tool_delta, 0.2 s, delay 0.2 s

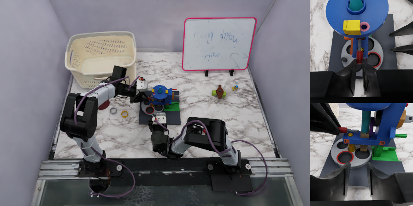R 19 863 415, -4 4 100, 100 -4 4, 35. L -37 834 500, 89 45 5, 3 5 -100, 12. Camera 940, 1 87 49, 100 -1 0

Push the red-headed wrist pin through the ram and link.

R491509517494501505501 L500500500500500500488
